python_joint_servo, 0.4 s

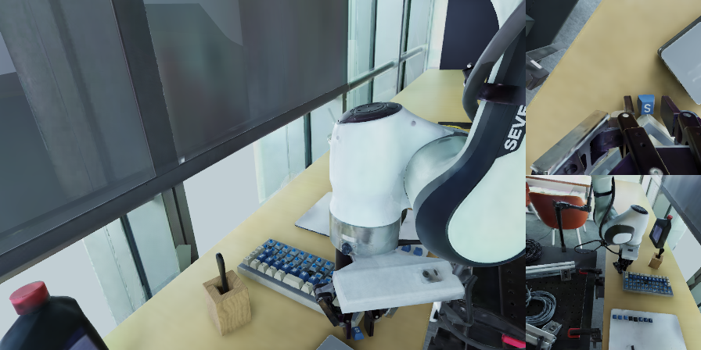R joints 25 37 -1 -130 2 168 72, 466 203 16, 0 0 -100, 76 65 1, 32. Camera 352 557 450, 56 -72 -41, -81 -57 -9
arm.servo_j([0.430, 0.641, -0.013, -2.275, 0.030, 2.925, 1.254])
arm.gripper.move(0.032)

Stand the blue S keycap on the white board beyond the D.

arm.gripper.move(0.000)
